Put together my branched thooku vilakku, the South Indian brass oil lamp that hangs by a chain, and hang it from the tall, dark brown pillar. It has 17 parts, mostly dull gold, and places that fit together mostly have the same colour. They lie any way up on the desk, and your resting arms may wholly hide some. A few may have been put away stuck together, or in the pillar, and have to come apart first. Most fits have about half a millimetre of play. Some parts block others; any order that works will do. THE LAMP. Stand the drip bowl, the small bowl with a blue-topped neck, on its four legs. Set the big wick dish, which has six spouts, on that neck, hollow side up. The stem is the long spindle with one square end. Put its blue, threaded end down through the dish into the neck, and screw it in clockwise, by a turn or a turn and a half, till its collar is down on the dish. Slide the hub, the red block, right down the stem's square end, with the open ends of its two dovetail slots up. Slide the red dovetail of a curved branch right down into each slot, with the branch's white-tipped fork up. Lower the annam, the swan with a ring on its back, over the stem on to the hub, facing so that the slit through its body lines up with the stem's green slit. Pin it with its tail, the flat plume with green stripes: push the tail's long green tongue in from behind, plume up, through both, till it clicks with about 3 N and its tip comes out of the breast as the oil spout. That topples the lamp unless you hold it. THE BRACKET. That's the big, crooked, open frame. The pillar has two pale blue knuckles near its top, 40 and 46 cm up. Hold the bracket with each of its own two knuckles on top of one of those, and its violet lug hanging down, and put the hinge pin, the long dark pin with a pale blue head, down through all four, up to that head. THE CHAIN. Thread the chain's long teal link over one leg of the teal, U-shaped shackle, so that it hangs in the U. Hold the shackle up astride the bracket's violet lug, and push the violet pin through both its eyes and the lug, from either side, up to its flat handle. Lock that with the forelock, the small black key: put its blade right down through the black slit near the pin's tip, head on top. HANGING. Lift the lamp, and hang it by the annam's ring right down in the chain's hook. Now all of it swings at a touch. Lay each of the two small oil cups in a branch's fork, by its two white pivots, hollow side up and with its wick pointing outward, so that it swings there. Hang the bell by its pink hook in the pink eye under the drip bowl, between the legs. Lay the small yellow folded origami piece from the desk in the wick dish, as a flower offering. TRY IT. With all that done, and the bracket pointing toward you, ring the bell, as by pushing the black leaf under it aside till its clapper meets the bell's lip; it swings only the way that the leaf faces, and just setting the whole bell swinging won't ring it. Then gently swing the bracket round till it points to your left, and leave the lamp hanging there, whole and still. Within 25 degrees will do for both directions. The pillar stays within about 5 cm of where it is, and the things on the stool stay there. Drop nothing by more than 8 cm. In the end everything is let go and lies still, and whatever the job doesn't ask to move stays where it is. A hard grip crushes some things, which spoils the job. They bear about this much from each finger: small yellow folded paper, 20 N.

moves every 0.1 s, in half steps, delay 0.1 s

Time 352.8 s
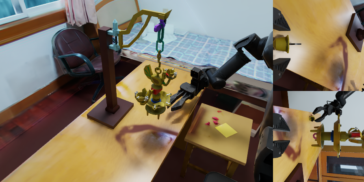C537 R540670438431516430429500570021e647607476 L487683335496568573600501504064e531580250

L497508511
L498508508
L497508511
L498510513
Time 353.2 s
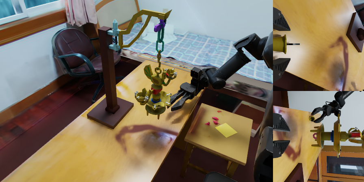C537 R540670438431516430429500570021e647607476 L487685337496568573600501504064e531583249

L497508511
L497504507
L498500504500498500460
L497500502500500500460
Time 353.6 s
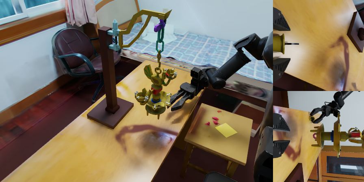C537 R540670438431516430429500570021e647607476 L487687338496568573600501504050e532585249

L499498503500500500460
L498498501501500502460
L498498501500500500460
L500500500500500500460
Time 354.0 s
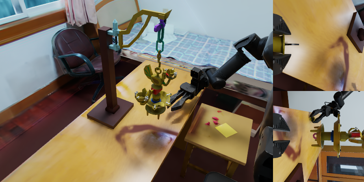C537 R540670438431516430429500570021e647607476 L487687339496568573600501504046e532585249

hold
hold
hold
hold
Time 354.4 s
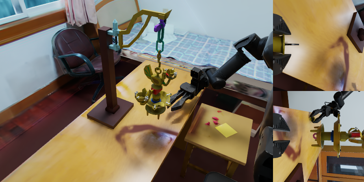C537 R540670438431516430429500570021e647607476 L487685339496568573600501504046e531582250

L500462504499504503490
L502424508499506505490
L504434526497518514490
L513470537494528520490
L512486542495530522490
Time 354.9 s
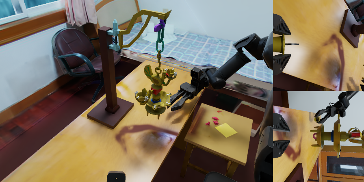C537 R540670438431516430429500570021e647607476 L488676343499570571599513489046e531577250

L508488544496530524490
L508492544496528524490
L510492543496528524490
L512492542496530524490
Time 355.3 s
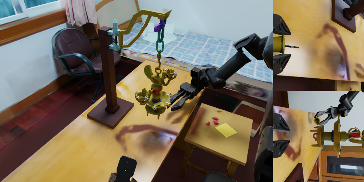C537 R540670438431516430429500570021e647607476 L490675351501574568590529467046e531584250

L510492543496530524490
L508492544496528524490
L507490545496528524490
L507490545496528524490
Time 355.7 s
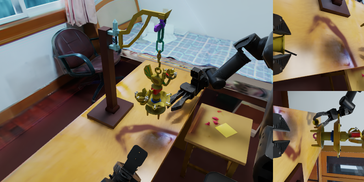C537 R540670438431516430429500570021e647607476 L493675358503577564577539449046e531594251

L508488547496526524490
L509490546495526526490
L513492544495528526490
L516496542494526525490
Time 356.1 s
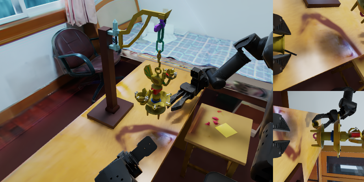C537 R540670438431516430429500570021e647607476 L494675367499581559553550432046e531608255

L516496542495526526490
L518496541493526527490
L518498541492524529490
L521498541494524529490
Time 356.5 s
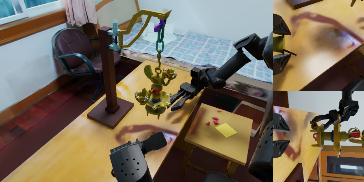C537 R540670438431516430429500570021e647607476 L497675374493583555532554422046e529614260

L522500540494524529490
L523502538493522530490
L526502538493522530490
L526502538493522530490
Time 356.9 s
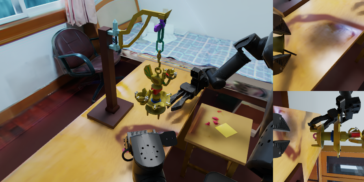C537 R540670438431516430429500570021e647607476 L500676382481583552503553415046e528621267

L526502538493520530490
L527504537493518530490
L529506536494520532490
L531506535494518532490
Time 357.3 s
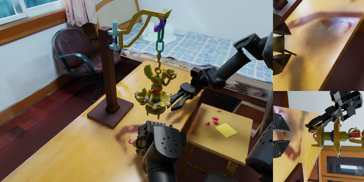C537 R540670438431516430429500570021e647607476 L504676388469580551482548414046e527626273

L532508534494516532490e509536534
L534508536494518532490
L533510531494518532490
L531510532494516532490
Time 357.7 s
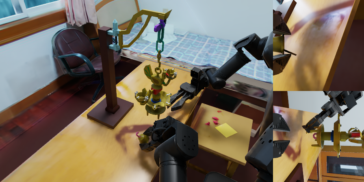C537 R540670438431516430429500570021e647607476 L509677395455573552461536415046e529632280

L531510532494516532490
L531510532494516532490
L528510530492514533490
L529510532492516533490
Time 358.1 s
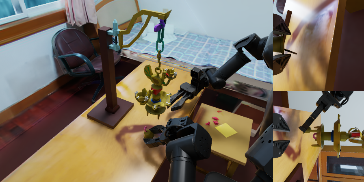C537 R540670438431516430429500570021e647607476 L514679403442561554443518420046e531638288

L530510533493516535490
L521502534494512529490
L516496535495510519490
L504488530498508515490
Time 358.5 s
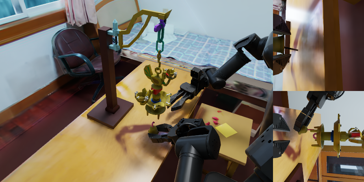C537 R540670438431516430429500570021e647607476 L518679409437552557435504424046e532641294

L502494518498504508490
L494484520
L485470530
L486474523
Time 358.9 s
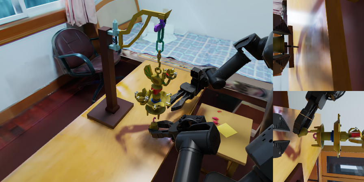C537 R540670438431516430429500570021e647607476 L517675414436551558433501426046e531641299

L493490507
hold
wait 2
L500498504501502502490
L504496510
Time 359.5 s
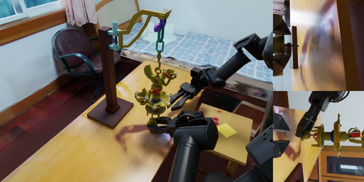C537 R540670438431516430429500570021e647607476 L517674415436550559433501426046e530641301

L505496511
L501496506
hold
hold
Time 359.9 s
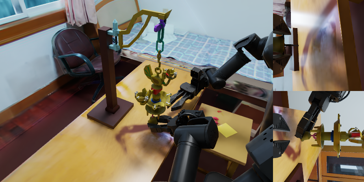C537 R540670438431516430429500570021e647607476 L517674417436549559433501426046e531641302

hold
L502500503
L505500509
L509500511502502499490
L508500509
L508500509
L509500511
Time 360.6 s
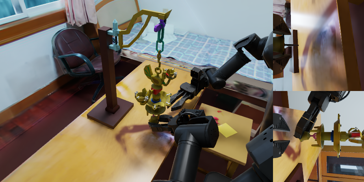C537 R540670438431516430429500570021e647607476 L519674419437550560432502427046e531642304

L504500507
hold
hold
hold
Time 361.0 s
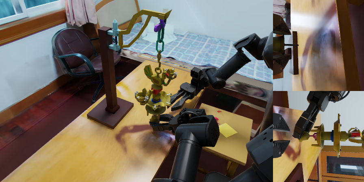C537 R540670438431516430429500570021e647607476 L519674419437549560432502427046e532642305

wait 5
L500502500
L500506500
L500510500501498497490
L500512500
L502508499
hold
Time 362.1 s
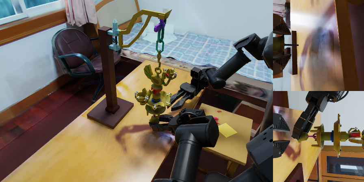C537 R540670438431516430429500570021e647607476 L519675420437550559433503426046e532642305

hold
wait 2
L500502500500500500516
L500500500500500500516
L500500500500500500514
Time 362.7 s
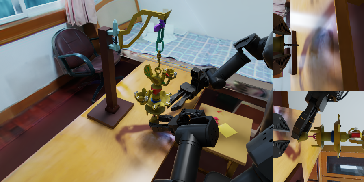C537 R540670438431516430429500570021e647607476 L519675419437550560433503426056e532643305

L500500500500500500507
hold
hold
hold
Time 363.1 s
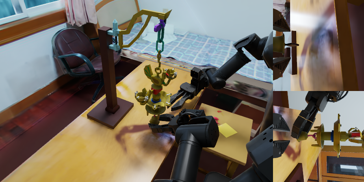C537 R540670438431516430429500570021e647607476 L520675419437550559433503426060e532643303

hold
L516494483
L532486469
L548482459
L551478457
L548480459
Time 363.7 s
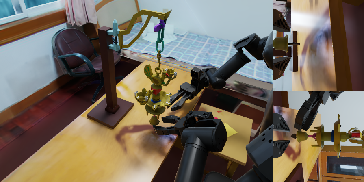C537 R540670438431516430429500570021e647607476 L527672412436550559433503426060e533643300

L530488477
L525492480
L523490477
L526492477e519512486
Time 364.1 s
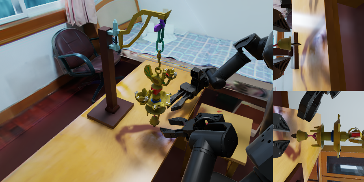C537 R540670438431516430429500570021e647607476 L533669407437550559433503426060e535644297

L520492483e520514487
L515494486
L513492490
L511494491
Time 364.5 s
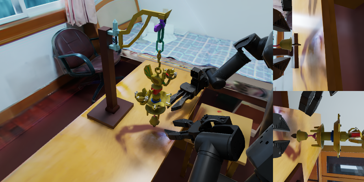C537 R540670438431516430429500570021e647607476 L536668404437550560433503426060e537645295

L510496489
L510496489
L510496489e521512492
L507498493e519512493
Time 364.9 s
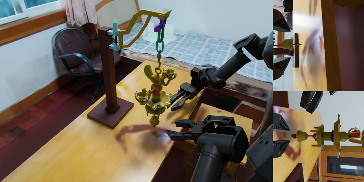C537 R540670438431516430429500570021e647607476 L538667401437550559433502426060e539646294

L503498498
hold
hold
hold
R479514485500502500490
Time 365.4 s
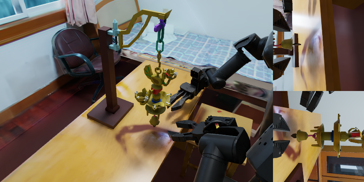C537 R540671438430516430430500571020e645608476 L538667401437550559433503426060e540647293

R459528467502504499490
R453532454501504497493
R452532456502504496486
R452534456503504498488
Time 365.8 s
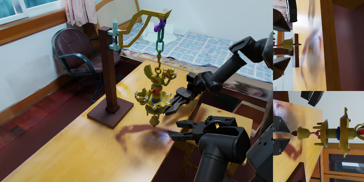C537 R532676432428519433432500573007e640611474 L538667401437550560433503426060e540647293

R451532455502504499494
R458524451
R463512447501500497500
R472504454
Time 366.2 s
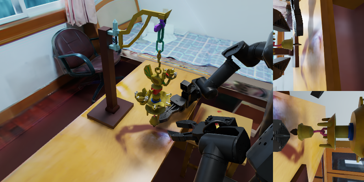C537 R523682423427521436434501575000e633615472 L538667401437550560433503426060e540647293

R478496457
R483496464
R485496467
R487498471
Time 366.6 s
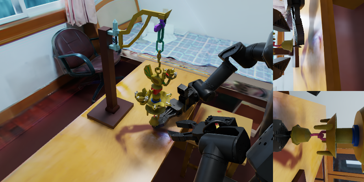C537 R519682416427521435434501575000e630616471 L538667401437550560433503426060e540647293

R489498474
R491498477
R493498485
R493496485
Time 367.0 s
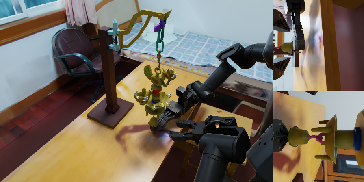C537 R518682413427521435434501575000e628617470 L538667401437550560433503426060e540647293

R492496484
R493496481
R493498481
R494498487
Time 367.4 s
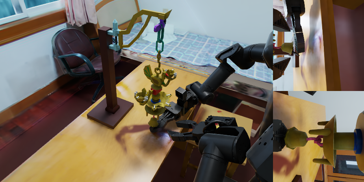C537 R516682410427521435434501575000e627617469 L538667401437550560433503426060e540647293

R498498492
R498498497
R498498497
hold
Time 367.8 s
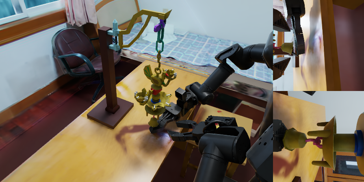C537 R516682410427521435434501575000e627617469 L538667401437550560433503426060e540647293

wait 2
R507500512
R513500525
R515500536
R516502537
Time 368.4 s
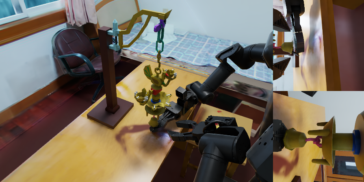C537 R518681413427521435433501574000e628616470 L538667401437550560433503426060e540647293

R524500544
R532498553
R539498560
R543494563
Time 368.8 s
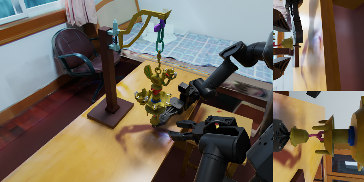C537 R525680423427520434433500574000e634614473 L538667401437550560433503426060e540647293

R545494562
R545488562
R544484560
R542480561
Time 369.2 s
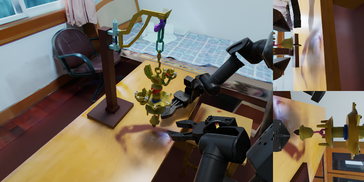C537 R532678433427521435433501574000e642610475 L538667401437550560433503426060e540647293

R542450561499504503500
R543424563499506503500
R537402557499506503500
R529390548498508504500
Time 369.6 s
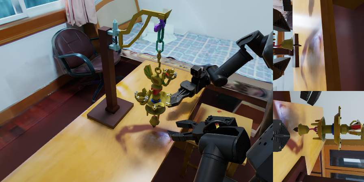C537 R541665445426520436435501576000e653601477 L538667401437550560433503426060e540647293

R524382544499508505500
R523382542499506505500
R513376537499506505500
R507374531499506505500
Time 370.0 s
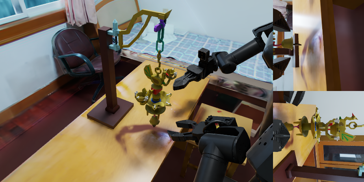C537 R546643452423518439439501579000e668591476 L538667401437550560433503426060e540647293

R495372519498506508500
R485374514499506505500
R472376501499506505500
R461374493500506507500
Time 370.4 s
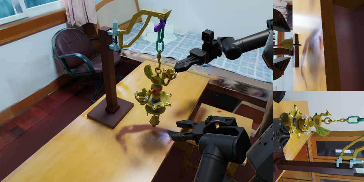C537 R542616455419514443443501582000e676584474 L538667401437550560433503426060e540647293

R452384483499504505500
R446388477500504507500
R440392466500504507500
R436396464
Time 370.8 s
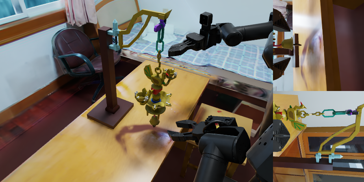C537 R530595450416512446446501584000e671582475 L538667401437550560433503426060e540647293

R435396462500502504500
R434396465499504505500
R432408462
R428418459500502504500
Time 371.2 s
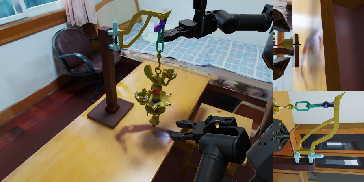C537 R518579444415510448448501585000e662580479 L538667401437550560433503426060e540647293

R442452467e436502511
R464482475e458510507
R473504486
R479502489
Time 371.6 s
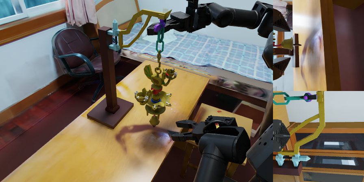C537 R509573439415509449449500586000e651579481 L538667401437550560433503426060e540647293

R483498492
R485500495
R487500494
R487500494
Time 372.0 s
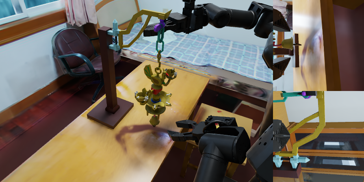C537 R506573437415509449449500586000e648579481 L538667401437550560433503426060e540647293

R487500494
R491500496
R495502499
hold
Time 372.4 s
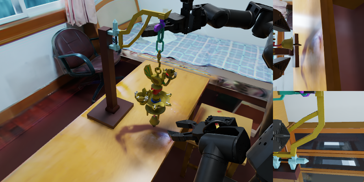C537 R504573436415509449448500586000e646579481 L538667401437550560433503426060e540647293

hold
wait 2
R494502494
R489502486
R488500477500502500500
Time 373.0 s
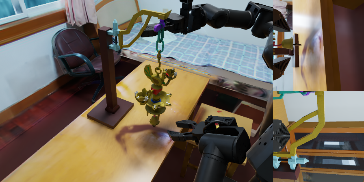C537 R502573434414509450449500586000e644579481 L538667401437550560433503426060e540647293

R488500477
R495500480
R498500489500502500500
R499500494500506500500
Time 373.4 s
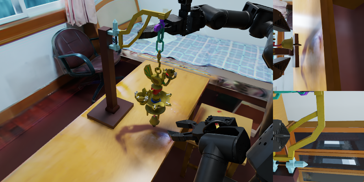C537 R501573432413509451451500587000e642579481 L538667401437550560433503426060e540647293

R498498489498506501500
R497498488498508501500
R498500485499510498500
R495500480499508498500
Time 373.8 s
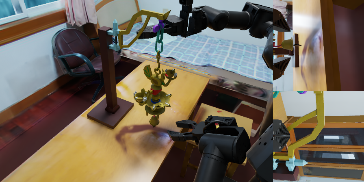C537 R499573431409509459459500591000e641579481 L538667401437550560433503426060e540647293

R494498478500504500500
R494496478500504500500
R492496479500506500500
R488496477501506502500
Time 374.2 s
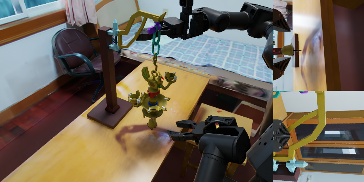C537 R497573428407509464463500593000e638579481 L538667401437550560433503426060e540647293

R487498475500506500500
R485498476500508500500
R485498476500508500500
R484500474498508501500
